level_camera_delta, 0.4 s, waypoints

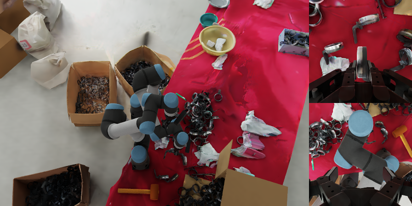R 89 1405 592, 4 100 -2, -61 1 -79, 85. L 145 1806 533, -10 99 3, -20 1 -98, 19. Camera 2726, -1 89 46, 100 1 0

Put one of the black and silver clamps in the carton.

R500500500 L526492524500500499481
